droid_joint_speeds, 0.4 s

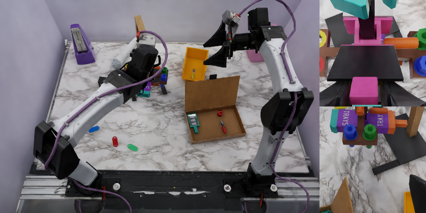R joints 3 115 120 -62 -75 -53, 424 -120 301, 8 98 -21, 99 -9 -5, 84. L joints -38 85 79 -26 -29 -14, 382 108 263, 89 -6 -46, -10 -99 -5, 22. Camera -175 60 936, 50 -1 -87, 0 -100 1

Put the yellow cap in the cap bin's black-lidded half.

[-0.03, -0.38, -0.57, 0.35, 0.29, 0.32, 0.36, 0.01, 0.01, 0.01, 0.00, 0.00, 0.01, 0.56]
